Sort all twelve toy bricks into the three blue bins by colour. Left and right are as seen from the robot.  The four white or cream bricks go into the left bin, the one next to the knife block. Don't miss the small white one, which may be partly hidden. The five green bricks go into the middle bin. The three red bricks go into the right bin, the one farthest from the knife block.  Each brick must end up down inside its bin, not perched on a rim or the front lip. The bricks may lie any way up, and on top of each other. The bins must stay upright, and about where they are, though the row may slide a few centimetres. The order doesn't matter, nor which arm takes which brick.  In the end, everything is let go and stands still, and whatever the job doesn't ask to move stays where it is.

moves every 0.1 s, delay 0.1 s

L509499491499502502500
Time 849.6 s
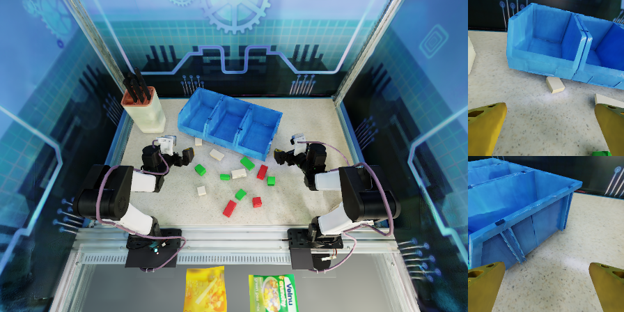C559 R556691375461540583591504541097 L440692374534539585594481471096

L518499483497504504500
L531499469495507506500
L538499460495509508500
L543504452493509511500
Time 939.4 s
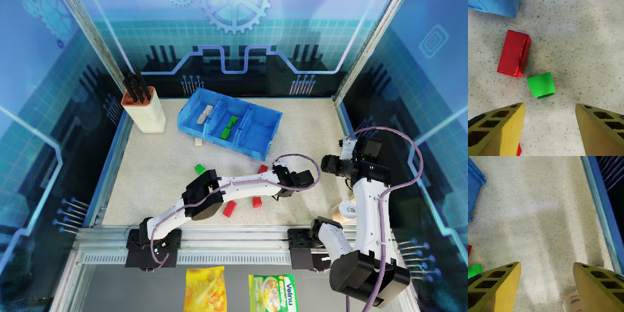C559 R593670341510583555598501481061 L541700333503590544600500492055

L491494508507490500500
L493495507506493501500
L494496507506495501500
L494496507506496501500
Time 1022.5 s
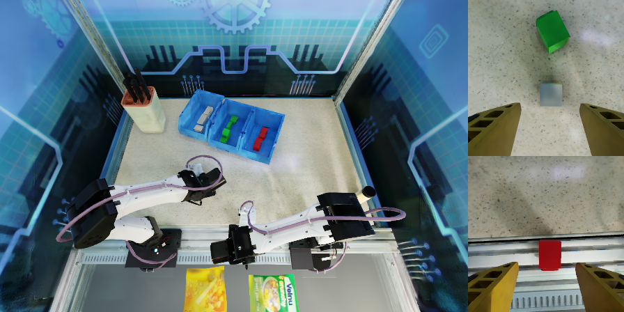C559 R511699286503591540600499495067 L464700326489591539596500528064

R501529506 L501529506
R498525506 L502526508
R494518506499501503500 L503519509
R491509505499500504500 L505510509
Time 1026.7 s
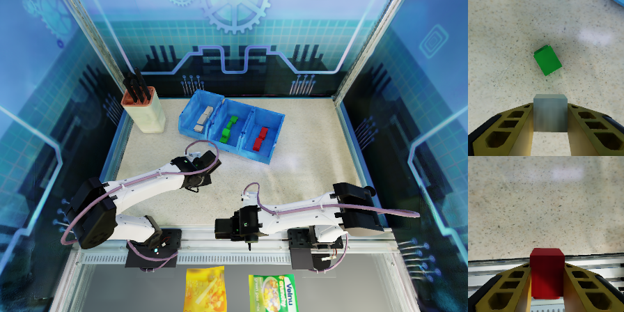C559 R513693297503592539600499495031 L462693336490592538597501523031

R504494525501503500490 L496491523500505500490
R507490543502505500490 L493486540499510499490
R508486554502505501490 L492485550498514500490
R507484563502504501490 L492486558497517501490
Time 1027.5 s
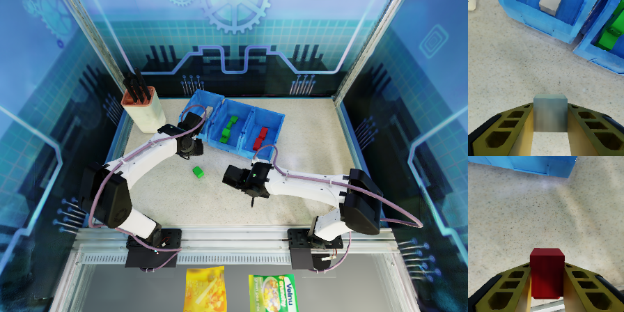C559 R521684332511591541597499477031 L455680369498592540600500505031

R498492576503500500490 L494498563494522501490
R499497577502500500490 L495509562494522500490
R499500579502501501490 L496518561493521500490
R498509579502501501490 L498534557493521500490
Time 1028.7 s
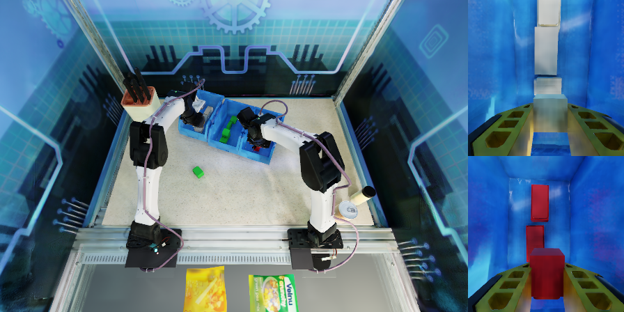C559 R529693383520588543594495466031 L452698410508595529594502467031

R489529508500498505490 L503522514502501497490
R491528506499499504490 L503519511501501497490
R491526504499499504490 L502519509500500497490
R491523504499499504490 L502519508500500497490
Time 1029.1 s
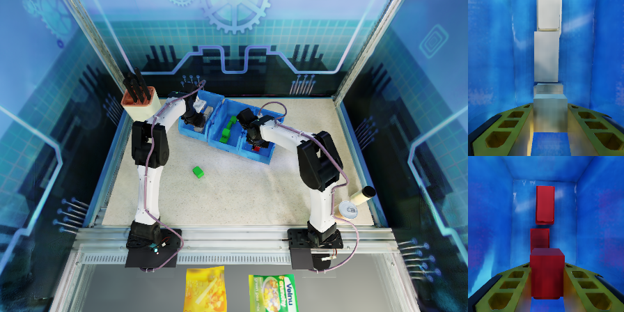C559 R528695384519588544594496466031 L452700412508595531594502467031

R492522503499499504490 L502517508500500497490
R492522503499499504490 L502515508501500497490
R492522503498499503490 L502516508501500497490
R493518503499499503490 L501514506
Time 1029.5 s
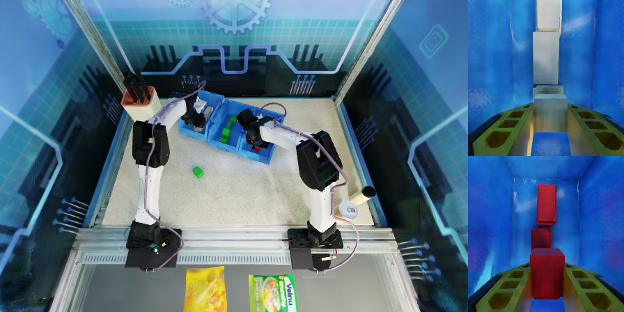C559 R528698384518588543594497467031 L453702413509595531594501467031

R494510503 L500510503
R496502503 L500505501
R498498503 L500503499
R500498502 L500503497
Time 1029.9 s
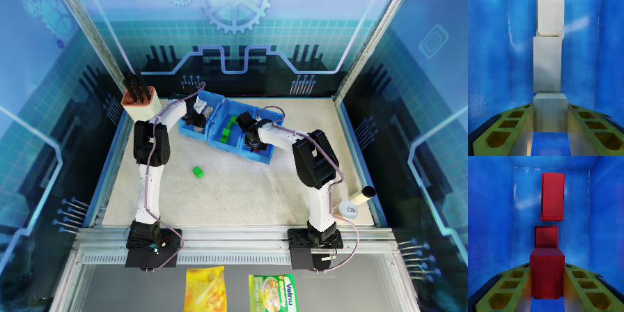C559 R526701385516589543595499467031 L453703415511594532594500467031

R501499500 L499504496
L499504496
L499503496
L500501497
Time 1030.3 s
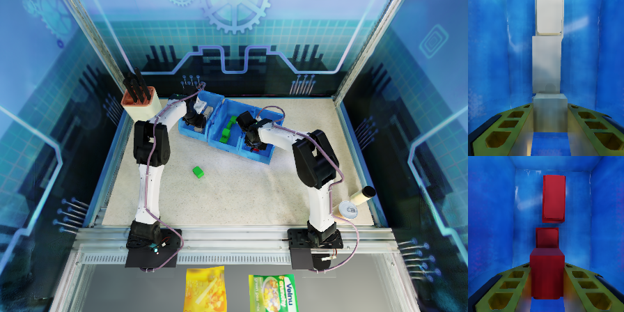C559 R526701385515589543594500467031 L453704415511594532594500467031

L500501498
hold
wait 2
R500499499500500500514 L500500499499500500514
R500499499500500500513 L500500499499500500510
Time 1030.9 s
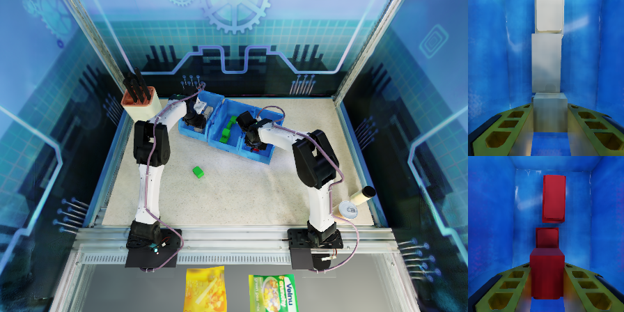C559 R526701385515589543595499467031 L453704414511594531594500467031

R500499499500500500512 L500499499499500500509
hold
hold
hold
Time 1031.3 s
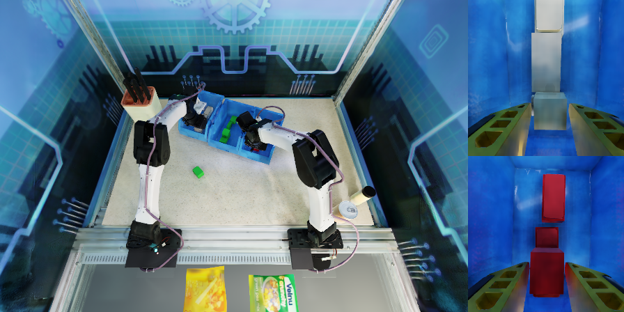C559 R526701385516589543595499467042 L453704414511595531594500467041

R498488495 L498486496
R497477491 L497473493
R495459484 L495451487
R493441479 L494429484503500499500
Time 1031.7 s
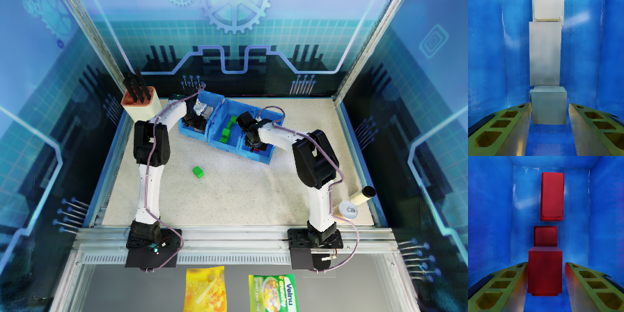C559 R527701384517589542595498467043 L452705411510596527594499467041

R502428471503501502500 L495412470506493499500
R513425466504501502500 L497406457509485499500
R536440460503502501505 L501431436508474500507
R551459456500502499505 L505464423506465501507
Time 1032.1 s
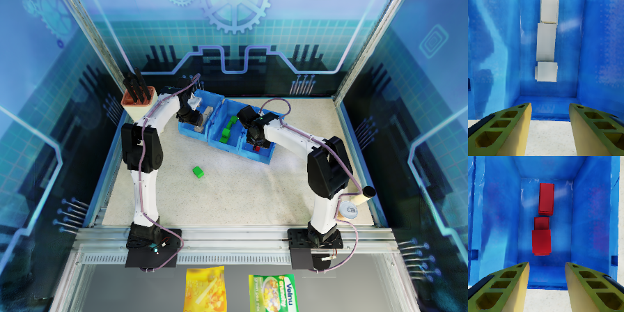C559 R528682376514589544595501469044 L451685402510595530597499474042

R561480455500499497511 L512497421504459502515
R565487462501495497508 L513510429507455502512
R563489465505489498509 L509512438511452502513
R557486471509484500505 L507511441514450502507
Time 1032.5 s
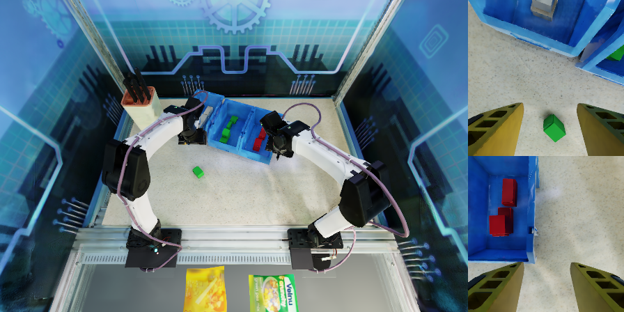C559 R552676359517589543595497469057 L456688369493597525599504511062

R547486479512481501500 L505509449516449501500
R540486485514478501500 L503510454516448501500
R526487492514476500500 L497511470515455501500
R517488496514475499500 L493512482514463501500
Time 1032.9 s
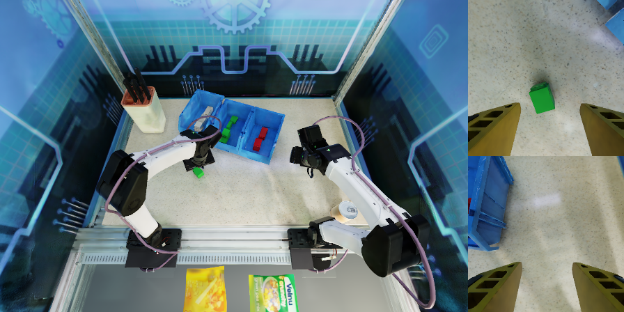C559 R571675349511585552598499480059 L461695351480595525586505551065

R505488503513477500500 L490508494512475501500
R499488506512481500500 L490507501509484502500
R493488509510486501500 L491503504508491502500
R491488510508490502500 L492501503506495503500
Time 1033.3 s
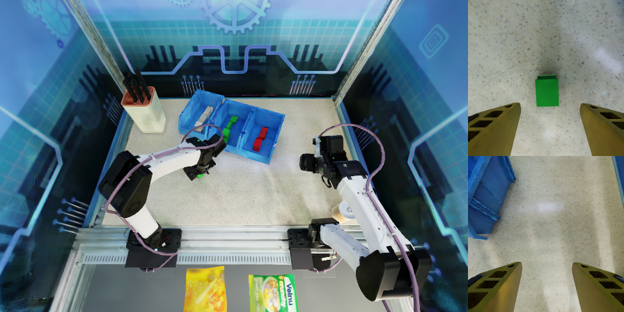C559 R575675347504581558600498496059 L461698349476594526574501567065

R492488510507493502500 L492500501505497504500
R494488510507496502500 L493499501504498504500
R495488509507497502500 L493499501504499504500
R495488509507498502500 L493499501504499504500
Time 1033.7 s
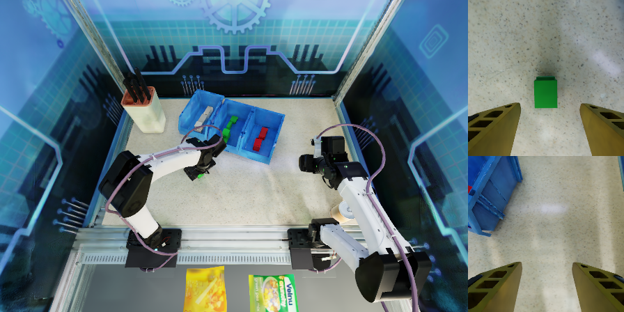C559 R574675348502581559600498500059 L460698349475593527573500568065

R496489508506498502500 L493499500503499503500
R497492506505499502500 L496498500503499502500
R498494504503499501500 L499497501
R500496502 L500497501
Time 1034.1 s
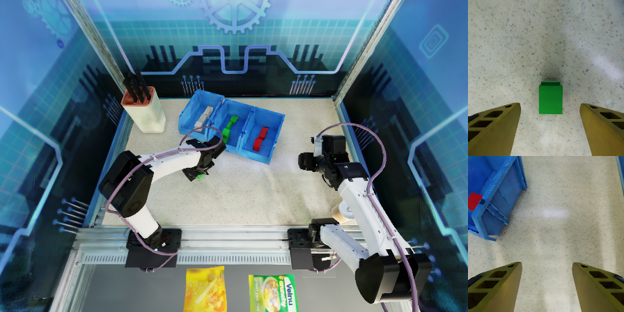C559 R573673350499578563600500502059 L458699349472592528572501569065

L501497500
L501497499
L502497499
L501497500
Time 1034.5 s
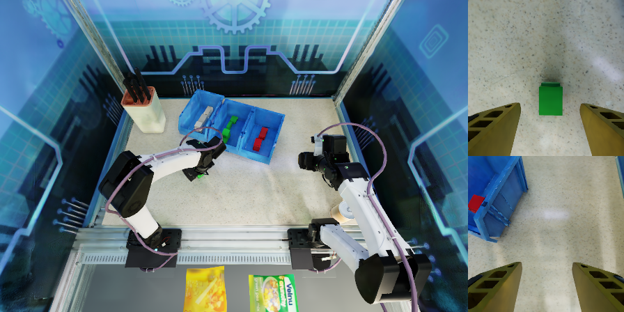C559 R573672350499578563600500502059 L458699349472591529572501569065

L501498500
hold
hold
hold
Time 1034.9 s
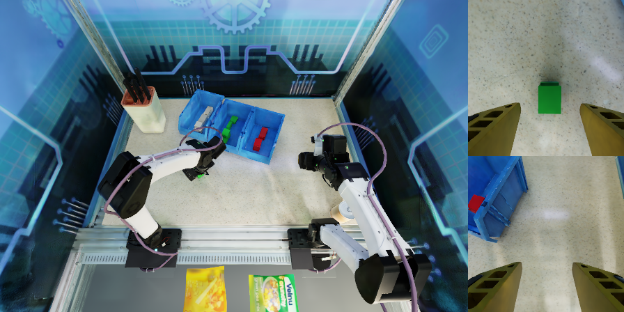C559 R573672350499578563600500502059 L458698349472591529572500569065

L501506499
L502513498
L501523499
L500531502
L499530504
L499527505
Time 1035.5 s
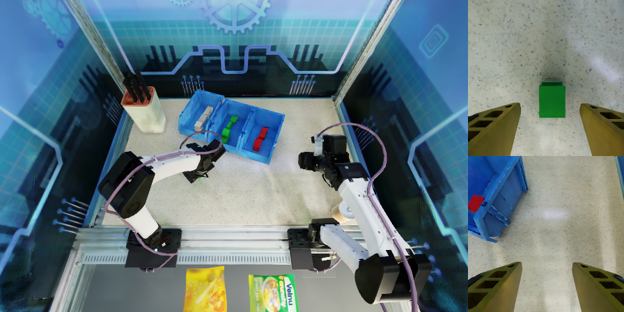C559 R573672350499578563600500502059 L458704349473591530572499569065

L500519505
L500514505
L499512503
L497512501497500502500
